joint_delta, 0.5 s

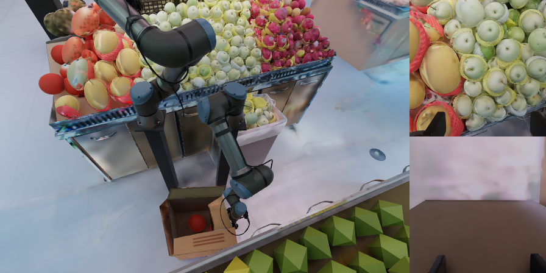R joints -241 -214 -67 9 83 -76, -398 -271 324, -3 11 -99, -96 -27 0, 87. L joints -45 -53 -110 -86 72 41, 367 296 1469, 47 1 -88, 1 -100 0, 88. Camera -745 -70 1891, 59 -1 -80, -1 -100 0

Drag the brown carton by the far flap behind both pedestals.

R450498501502493452501 L500500500500500500501
